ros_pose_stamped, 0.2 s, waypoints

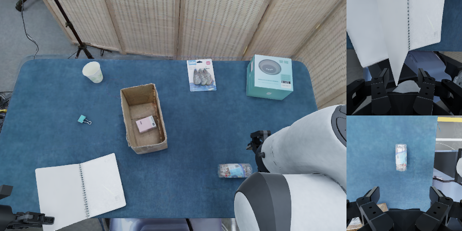R 331 -251 319, 1 0 -100, -100 0 -1, 85. L 187 359 129, -15 -54 -83, 20 -84 51, 50. Camera 267 -33 863, 35 -2 -94, -1 -100 2
right_pose: {position: {x: 0.3314, y: -0.2507, z: 0.3188}, orientation: {x: -0.706, y: 0.708, z: -0.003, w: 0.001}}
right_gripper: {position: 0.0849}
left_pose: {position: {x: 0.1869, y: 0.3588, z: 0.1291}, orientation: {x: 0.953, y: 0.076, z: -0.100, w: 0.276}}
left_gripper: {position: 0.0503}

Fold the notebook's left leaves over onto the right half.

left_pose: {position: {x: 0.1979, y: 0.3135, z: 0.1444}, orientation: {x: 0.968, y: 0.094, z: -0.161, w: 0.168}}
left_gripper: {position: 0.0501}
